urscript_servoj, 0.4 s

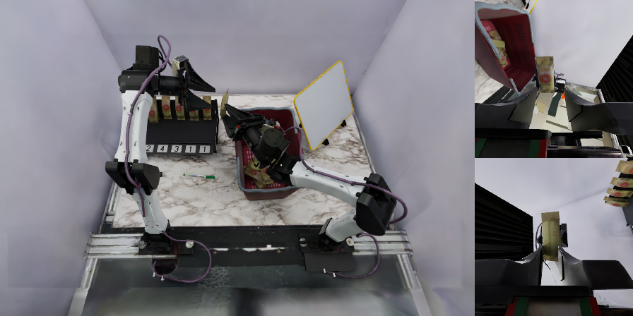R joints 54 85 61 34 25 109, 322 59 392, 87 47 14, -8 42 -90, 30. L joints -3 111 134 -71 70 -46, 359 118 421, 18 -95 -26, 8 -25 96, 61. Camera -170 39 957, 50 -1 -87, -1 -100 0
servoj([0.9338, 1.4850, 1.0652, 0.5935, 0.4294, 1.9102]) # right
rq_move(170) # right
servoj([-0.0530, 1.9297, 2.3311, -1.2320, 1.2195, -0.7967]) # left
rq_move(81) # left

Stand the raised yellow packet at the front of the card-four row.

servoj([0.9336, 1.4744, 1.0802, 0.6115, 0.4156, 1.9171]) # right
rq_move(184) # right
servoj([-0.0707, 1.9203, 2.3010, -1.1959, 1.2446, -0.8414]) # left
rq_move(82) # left
